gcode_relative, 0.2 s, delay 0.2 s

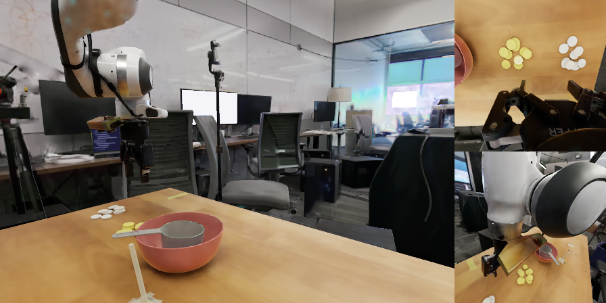R 586 337 108, -1 0 -100, -1 100 0, 84. Camera 260 -366 285, 69 71 -14, 72 -69 -2

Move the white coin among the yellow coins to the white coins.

G91 G1 X0.3 Y-0.3 Z0.4
